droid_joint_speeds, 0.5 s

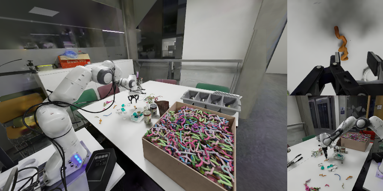R joints 1 48 17 -82 -12 127 -35, 695 180 71, -4 3 -100, -82 57 5, 48. Camera 6 -647 641, 66 63 -41, 66 -74 -7

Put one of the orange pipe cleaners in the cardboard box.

[-0.01, 0.00, 0.01, 0.00, 0.00, 0.00, -0.01, 0.45]
